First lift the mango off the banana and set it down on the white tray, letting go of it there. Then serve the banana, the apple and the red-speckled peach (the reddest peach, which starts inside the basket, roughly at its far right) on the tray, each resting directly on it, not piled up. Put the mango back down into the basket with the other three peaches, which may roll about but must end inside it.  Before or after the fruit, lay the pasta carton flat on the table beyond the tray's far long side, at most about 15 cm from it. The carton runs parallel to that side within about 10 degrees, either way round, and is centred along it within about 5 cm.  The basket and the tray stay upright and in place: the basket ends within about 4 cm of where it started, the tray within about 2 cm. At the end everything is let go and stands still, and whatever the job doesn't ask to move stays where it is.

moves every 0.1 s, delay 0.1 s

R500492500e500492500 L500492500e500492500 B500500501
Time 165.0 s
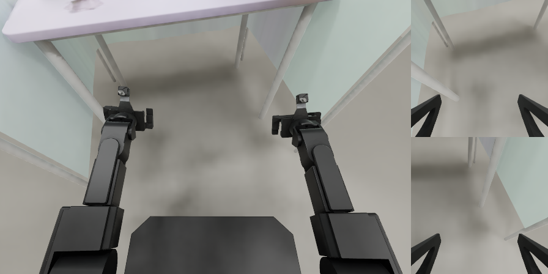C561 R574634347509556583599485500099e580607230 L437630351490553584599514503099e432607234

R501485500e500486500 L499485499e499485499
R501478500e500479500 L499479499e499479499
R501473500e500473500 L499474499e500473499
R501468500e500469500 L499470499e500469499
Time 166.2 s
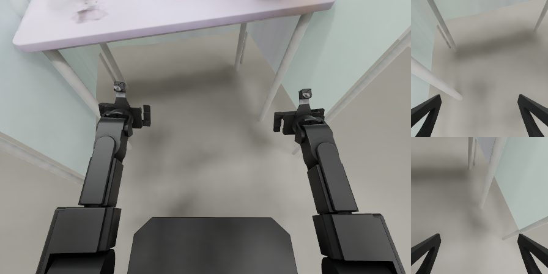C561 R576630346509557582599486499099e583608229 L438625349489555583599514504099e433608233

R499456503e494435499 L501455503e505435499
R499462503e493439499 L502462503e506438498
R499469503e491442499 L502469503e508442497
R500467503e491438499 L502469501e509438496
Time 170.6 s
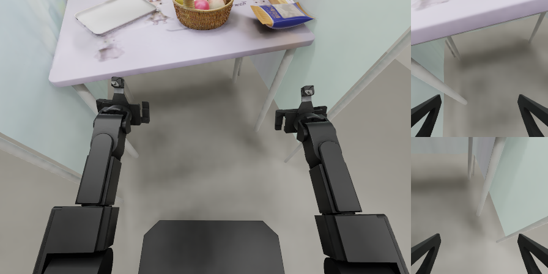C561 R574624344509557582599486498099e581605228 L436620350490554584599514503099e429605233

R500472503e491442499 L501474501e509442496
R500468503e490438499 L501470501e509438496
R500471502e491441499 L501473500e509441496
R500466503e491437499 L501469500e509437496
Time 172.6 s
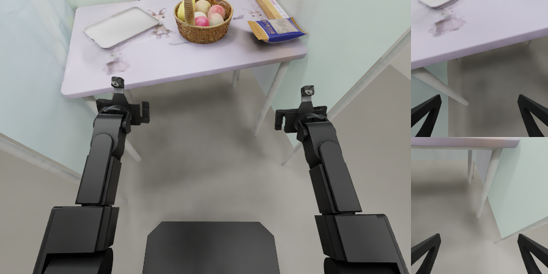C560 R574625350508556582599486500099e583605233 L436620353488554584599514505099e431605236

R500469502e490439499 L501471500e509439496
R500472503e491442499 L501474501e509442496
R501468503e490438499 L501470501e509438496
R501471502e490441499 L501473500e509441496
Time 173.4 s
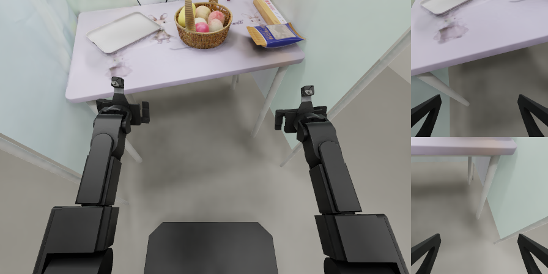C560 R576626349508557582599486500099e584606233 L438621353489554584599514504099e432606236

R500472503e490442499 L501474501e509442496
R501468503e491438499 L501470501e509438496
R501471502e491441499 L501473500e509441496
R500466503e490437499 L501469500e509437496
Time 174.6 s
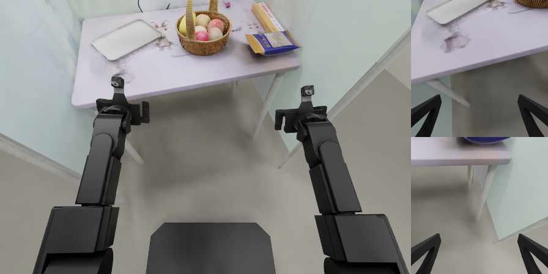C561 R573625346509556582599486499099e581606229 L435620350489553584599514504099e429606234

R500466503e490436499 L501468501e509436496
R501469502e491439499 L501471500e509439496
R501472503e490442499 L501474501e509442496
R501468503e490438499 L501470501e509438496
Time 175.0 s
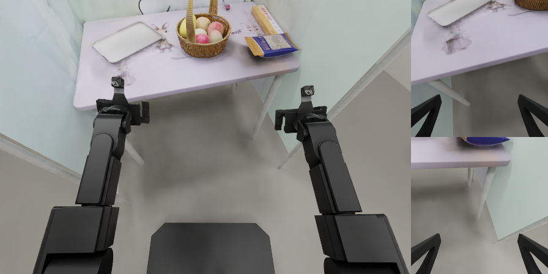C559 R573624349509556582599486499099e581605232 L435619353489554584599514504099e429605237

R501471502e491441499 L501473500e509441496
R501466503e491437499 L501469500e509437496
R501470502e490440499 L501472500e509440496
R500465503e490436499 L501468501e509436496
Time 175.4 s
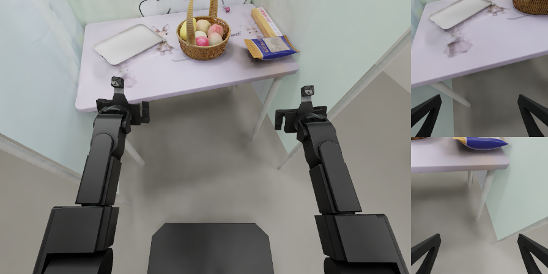C560 R576625349508556582599486500099e584605233 L438620353489554584599514504099e432605236

R501469502e491439499 L501471501e509439496
R501472503e491442499 L501474501e509442496
R500468503e491438499 L501470501e509438496
R501471502e491441499 L501473500e509441496
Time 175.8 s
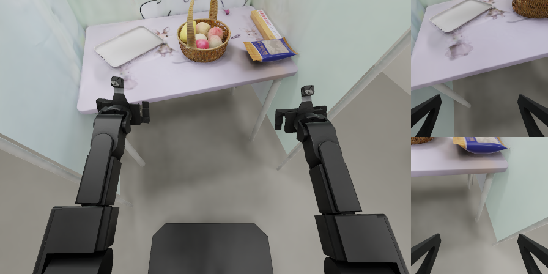C560 R574625346509556582599486499099e582607230 L436621351489553584599514504099e430606234

R500473503e490444499 L501476500e509444496
R500477502e490447499 L501479500e509447496
R501479502e491450499 L500483499e508450496
R502482501e492453499 L499485499e507453496
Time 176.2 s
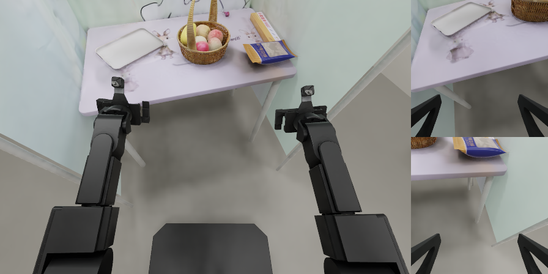C560 R574626347509555583599486499099e581606230 L436621352490552585599514503099e429606235

R502482501e492456499 L500485499e507456497
R501482501e492459499 L501484499e507459497
R501481501e492462499 L501484499e507462497
R500482500e494464499 L501484499e507465498
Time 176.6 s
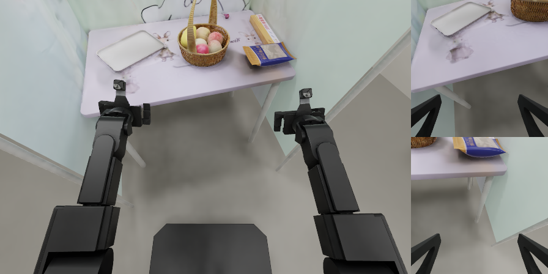C561 R575630345509555583599485499099e582608229 L438625351490553584599514503099e431608234

R501482500e495467499 L500485499e505467498
R500483500e496470500 L498484498e504470498
R500483500e496472499 L498485498e503472498
R500483500e498475500 L498484498e503475498
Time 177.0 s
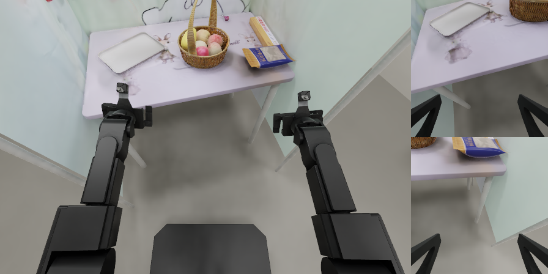C560 R576631351507555583599486501099e584606234 L438626354489553584599514504099e434606236

R500483500e499478500 L500484499e502478499
R500484500e499481500 L500483500e501481500
R500485500e499484500 L500485501e500483500
R500488500e499487500 L500488501e500486500
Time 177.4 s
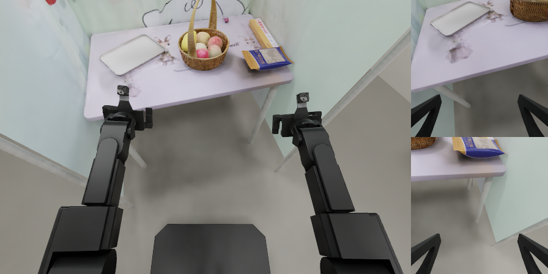C561 R575629347509556583599486499099e581603230 L437625351490553584599514503099e432603233

R500491500e499490500 L500491501e500490500
R500494500 L500493501
R499496501 L500495501
L500497501
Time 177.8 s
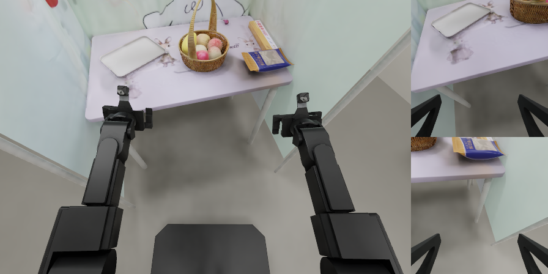C560 R573629349508556582599486500099e580603232 L435625352489554584599514504099e431603235

L500497501
L500497501
L500497501
L500497501
L500498501
L501498501
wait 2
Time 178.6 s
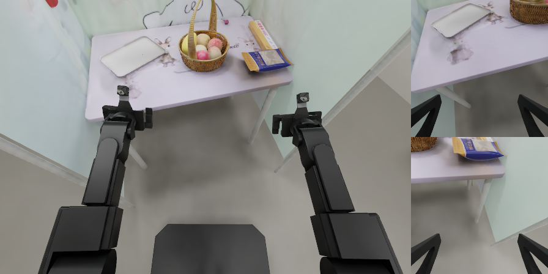C560 R573629349508556583599486500099e580603230 L435625352489553584599514504099e431603233

R507498484499503504500 L513493485498503499500
R513496469498507507500 L525488470496505498500
R519495451498509511500 L536480456495508497500
R519497442497510512500 L547477451495510496500
R523493441497511511493 L551470451497510495500
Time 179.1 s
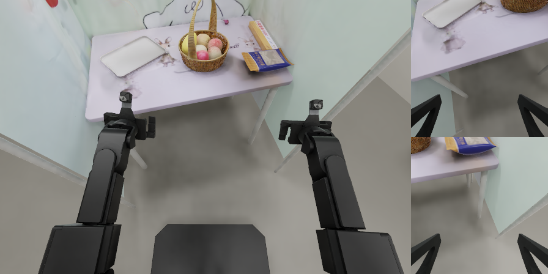C560 R578628337510559580600496491099e579604221 L443623339495561579599512496099e432604225

R522490444499511512493 L550470450496510495500
R522489445499511512493 L549471450495510495500
R522491443497511512500 L548471451496510495500
R523491443497511512500 L543474457497509495500
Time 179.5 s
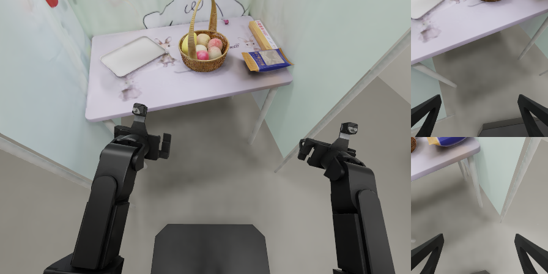C560 R588626313511565575595515474089e576601199 L463613316510569572598505482099e436604211

R523490443498512512500 L538478462497508495500
R523491442497512511494 L522485479499504497500
R522491442497511511494 L511490493
R523490444497511511494 L504496500
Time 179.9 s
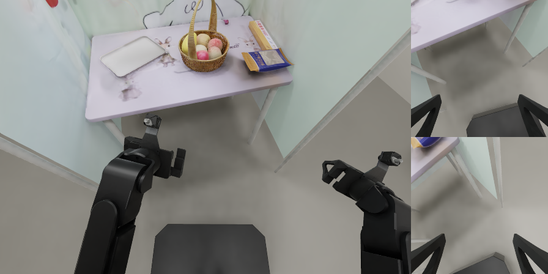C560 R596624294510569572587528460085e573595184 L471609307517571569597501475099e439603204

R524491443497511511500 L503497500
R523491443497511510500 L503497500
R524493441496511510500 L503497500
R523492443496511511494 L503497500
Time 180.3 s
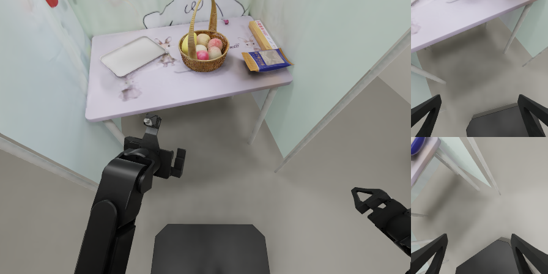C560 R604621273508573568574541447081e569587169 L472609307517571569597501475099e439603204

R523492444496511510494 L502498500
R520493451497510509495 L501498501
R518495455496509508500
R511497473497505505500
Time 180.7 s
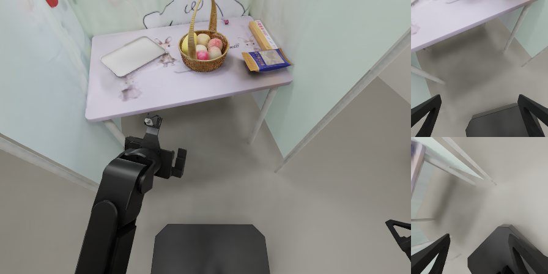C560 R613618252506577564558549435074e566578159 L472608307517571569597501475099e439603204

R505499488
R499501497
R499501497
R499501497
R499501497
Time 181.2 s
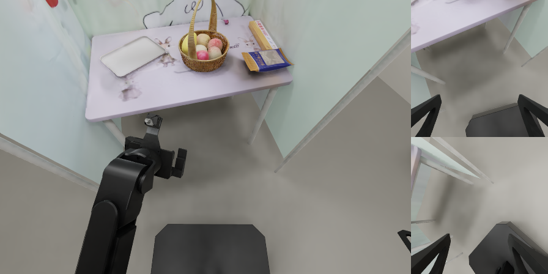C560 R614618250507577563557549434074e565575156 L472608307517571569597500475099e439603204

R500501497
R500501497
hold
hold
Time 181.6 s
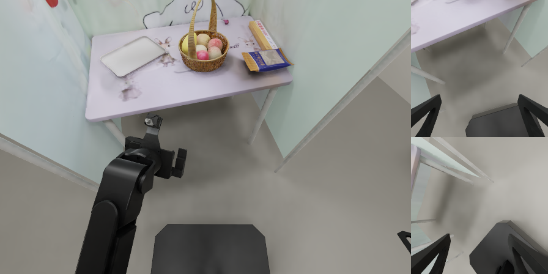C560 R614618249506578562556549433074e565575156 L472608307517571569597500475099e439603204

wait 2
B505499504
B509497508
B514496512
B518495514
B519494514
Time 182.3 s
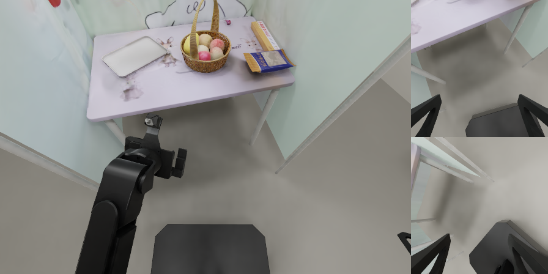C561 R614622250506578562556549433074e566578157 L472612307517571569597500475099e440607205

B520494514
B520494514
B520493514
B520493514
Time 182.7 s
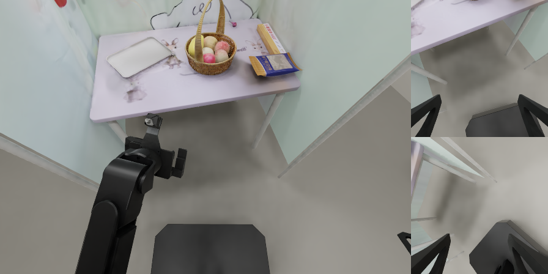C561 R617621247506578562556549433074e569577154 L475611305517571569597500475099e442606202

B520493514
B520493514
B519494514
B519494514
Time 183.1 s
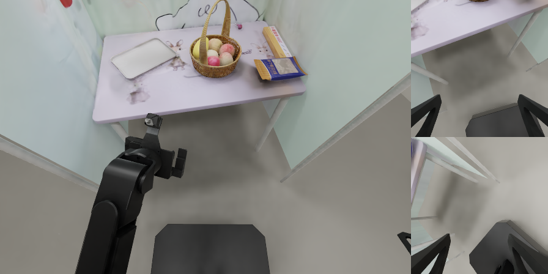C560 R619623250506578562556549433074e571580157 L477613307517571569597500475099e444608205

B519494514
B519493514
B520493514
B520493514
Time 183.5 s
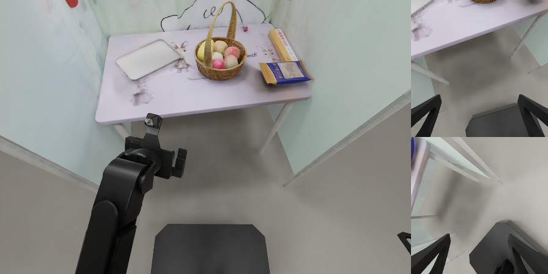C561 R616623249506578562556549433074e567579156 L474613307518571569597500475099e441608205

B520493514
B520493514
B520493514
B519494514
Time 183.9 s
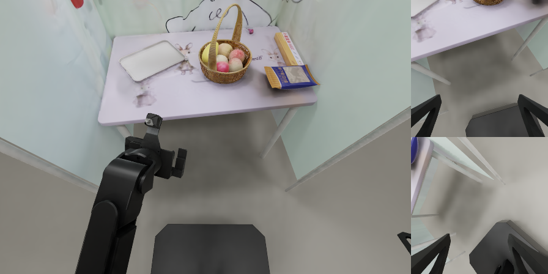C560 R614622250507578562555549433074e565579157 L473612308518571568597500474099e439607206

B519494514
B519494514
B519493514
B520493514
